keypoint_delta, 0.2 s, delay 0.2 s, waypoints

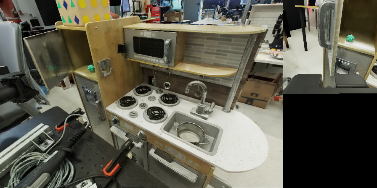R -481 308 515, 18 16 97, 98 -5 -17, 0. Camera 580, -2 54 84, 100 4 0

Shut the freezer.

R492489558514487500513489497
